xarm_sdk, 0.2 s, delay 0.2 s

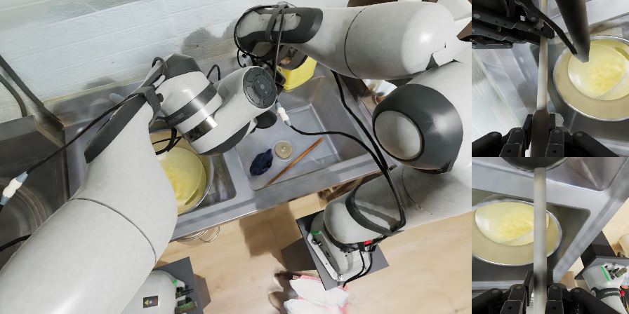R 414 -75 454, -29 58 -76, -95 -29 14, 20. L 399 12 550, 50 25 -83, -85 34 -41, 23. Camera -31 50 1196, 38 -13 -92, -32 -95 0
right.set_servo_cartesian([414.0, -75.1, 454.3, 169.5, 39.1, -79.8])
right.set_gripper_position(186)
left.set_servo_cartesian([399.3, 12.4, 550.2, -153.5, 22.3, -100.9])
left.set_gripper_position(216)

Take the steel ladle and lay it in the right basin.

right.set_servo_cartesian([414.0, -75.4, 454.3, 169.5, 39.1, -79.8])
right.set_gripper_position(3)
left.set_servo_cartesian([399.3, 12.3, 550.2, -153.5, 22.4, -100.9])
left.set_gripper_position(47)
